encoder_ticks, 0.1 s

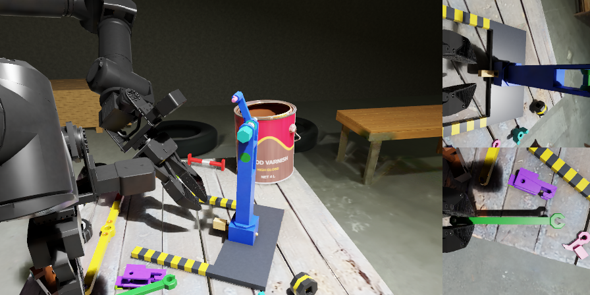R joints 77 -116 -53 -127 -143 33 -56, 281 -224 60, 2 0 -100, 24 -97 0, 10. L joints 90 146 57 -113 110 -3 46, 482 -8 77, 61 -34 -71, -46 -89 3, 30. Camera 424 -588 467, 16 90 -41, 99 -17 0
2921,725,1446,606,419,2427,1411,10,3068,3709,2700,763,3302,2015,2575,30

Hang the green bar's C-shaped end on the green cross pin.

2917,728,1445,603,417,2428,1411,0,3068,3709,2700,763,3302,2015,2575,30
